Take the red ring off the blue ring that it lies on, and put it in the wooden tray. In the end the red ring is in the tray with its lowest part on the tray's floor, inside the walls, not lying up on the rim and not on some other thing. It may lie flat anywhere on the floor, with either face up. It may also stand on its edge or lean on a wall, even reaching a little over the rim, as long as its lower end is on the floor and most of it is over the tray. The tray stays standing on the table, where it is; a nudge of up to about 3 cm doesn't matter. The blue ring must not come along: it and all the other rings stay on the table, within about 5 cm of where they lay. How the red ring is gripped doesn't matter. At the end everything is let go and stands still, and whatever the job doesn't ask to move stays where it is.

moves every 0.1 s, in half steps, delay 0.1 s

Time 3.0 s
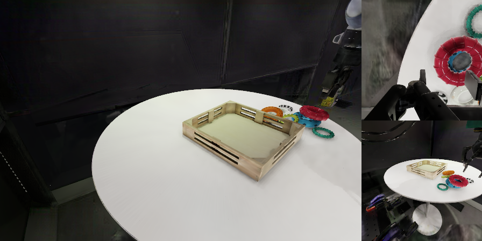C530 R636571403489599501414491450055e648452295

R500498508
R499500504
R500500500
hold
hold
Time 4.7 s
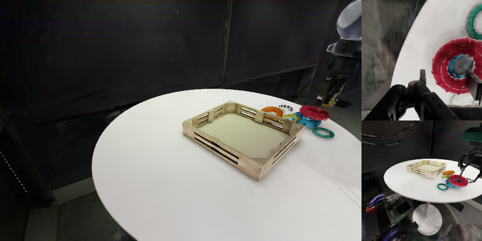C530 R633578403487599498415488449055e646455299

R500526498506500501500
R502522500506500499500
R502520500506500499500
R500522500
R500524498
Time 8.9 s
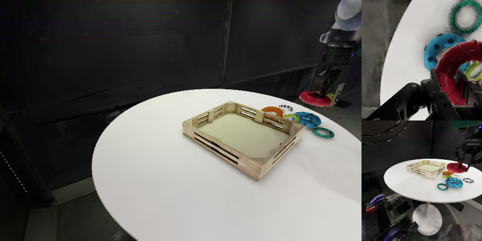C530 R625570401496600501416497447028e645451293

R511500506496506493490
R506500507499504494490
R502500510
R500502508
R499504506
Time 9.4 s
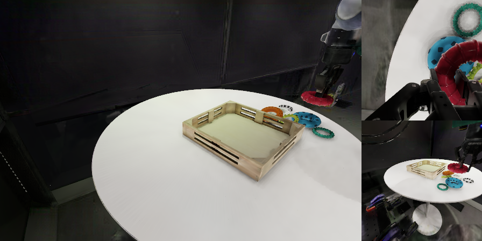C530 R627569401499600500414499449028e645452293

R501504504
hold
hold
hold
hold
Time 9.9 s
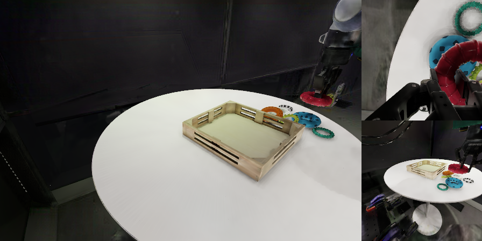C530 R627570402500600500414500449028e644452294

hold
R476498491
R454498483
R428498476
R410498470
R403498465
R431498472
R433500473
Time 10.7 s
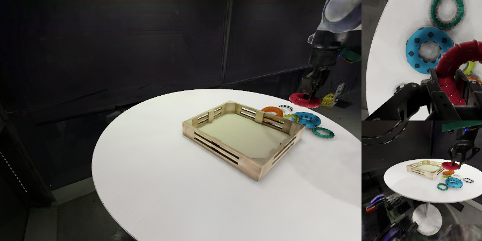C530 R614570398500600499414500448028e641452293

R433500473
R422500469
R431500474
R427500473
R423502475
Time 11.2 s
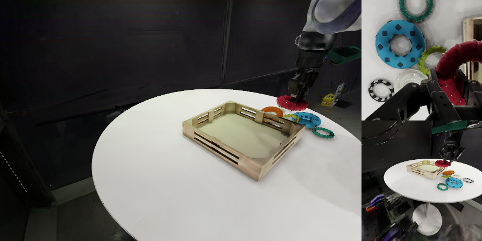C530 R600570394500600499414499448028e638452291

R415502475
R428504480
R426506481
R424510481
R414510479
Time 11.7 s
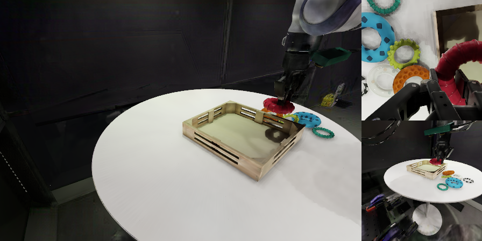C530 R586570389499600500414499448028e634453290

R429510482
R424514481
R423516482
R414518479
R429516482
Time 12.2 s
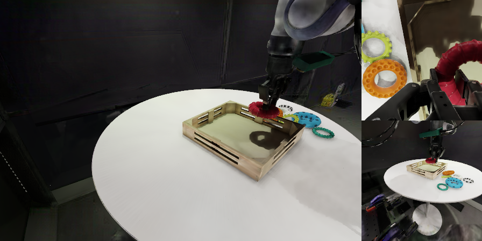C530 R572571384499600500414499448028e630455291

R429528482
R429538484
R427546483
R436542489
R452548496
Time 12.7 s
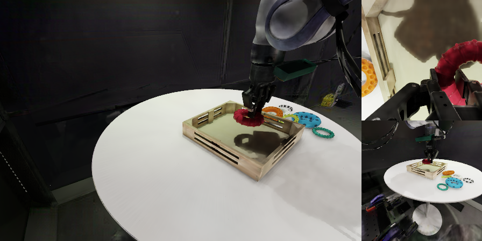C530 R559576380500600499414500448028e624458292

R468550503
R477550507
R481548506
R480540504
R480532504
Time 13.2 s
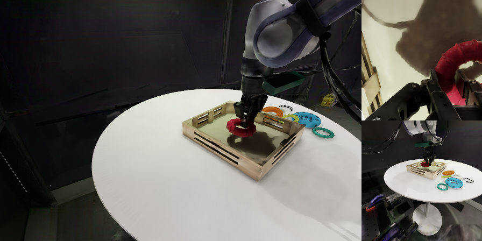C530 R555584379501600499414500448028e619462295

R482526504
R485522505
R487522505
R488524502
R488524502
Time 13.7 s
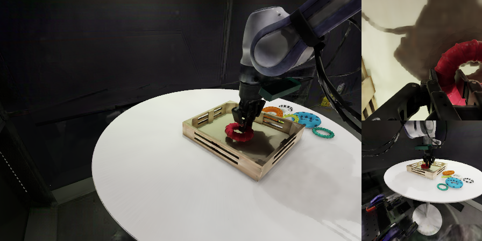C530 R554588379502600499414501448028e617464296

R488518502
R488512502
R488508502
R488504502
R488504502
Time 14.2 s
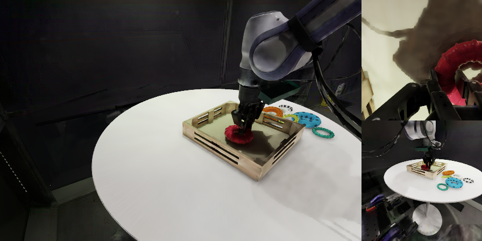C530 R554590379502600499415501448028e617465297

R492506500
R496506499
R500504500
hold
hold
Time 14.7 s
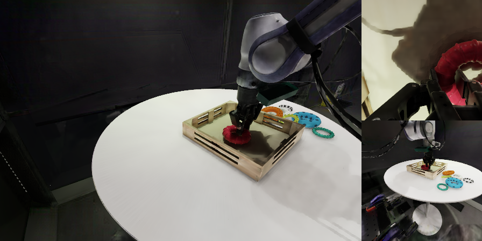C530 R552591379500600500414500449028e616465297

hold
hold
R499498496
R499498496
hold
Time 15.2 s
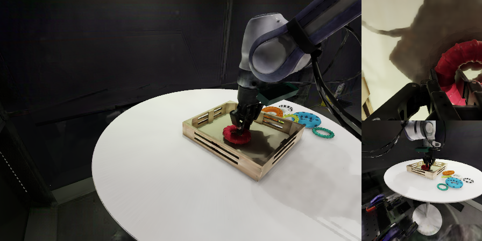C530 R552591379500600500414500449028e617465298

hold
hold
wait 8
R502498498500500500527
R502498498500500500527
R502498498500500500527
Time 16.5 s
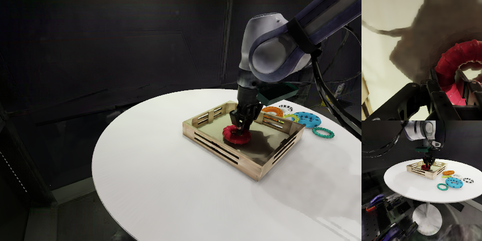C530 R552591379500600500414499449028e617465298

R502498500500500500518
R502486500500500500508
R502474500
R502448500
R504426497
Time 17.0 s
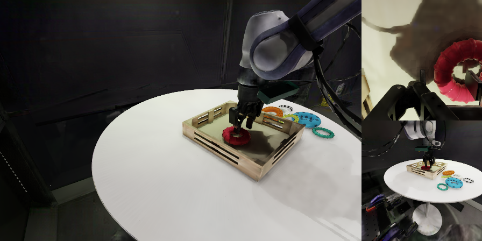C530 R552589379499600500414499449055e618464297

R505406495
R507392496
R505400497
R506414501
R505446503499500494500
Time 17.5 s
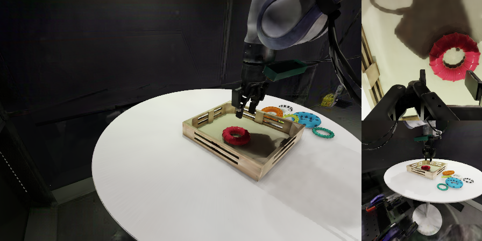C530 R551574379497600500414497449055e622459293

R505476505498500492500
R504496507498500492500
R502504510500500492500
R502504512500500492500
R501504512500500492500
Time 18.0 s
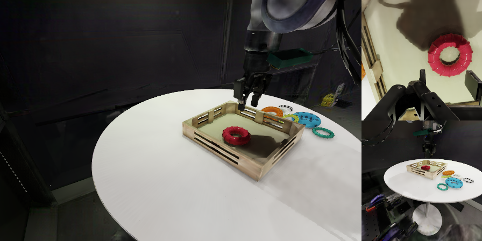C530 R552567378497600499414497449055e625457290

R499504513501500494500
R497504513
R496504509
R497504507
hold
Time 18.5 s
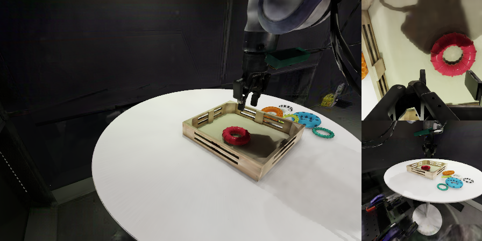C530 R552568379500600499415499448055e623458291

hold
hold
R501496496
R501498496
R503498495
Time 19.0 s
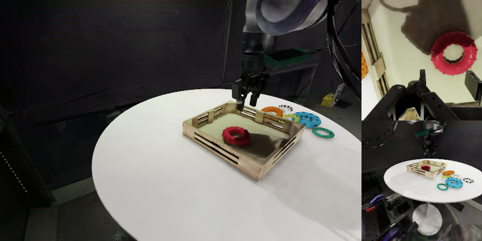C530 R552568380500600499414500449055e623458292

R504498497
R504498497
R504498497
R504498497
R504498497
R504498497
R504498497
R503498495
R503498495
R503500495
R502500498
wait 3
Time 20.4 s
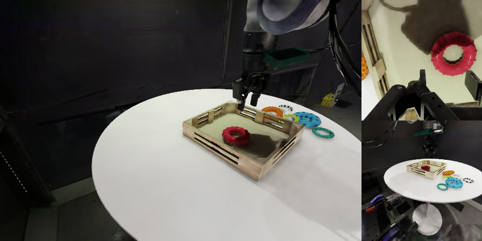C530 R552568379500600499414500449055e623458291

hold
hold
hold
hold
hold
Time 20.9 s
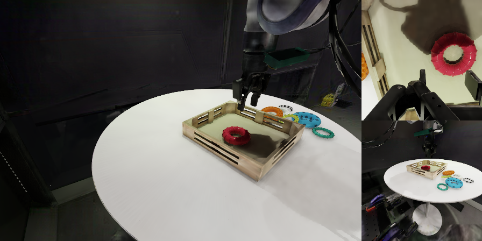C530 R552568379500600499414500449055e623458291

hold
hold
hold
hold
hold
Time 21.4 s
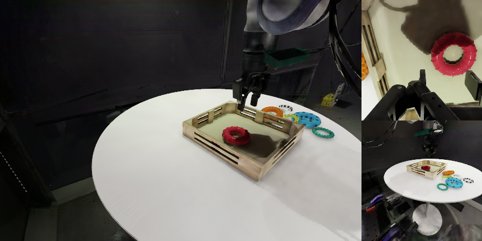C530 R552568379500600499414500449055e623458291

done
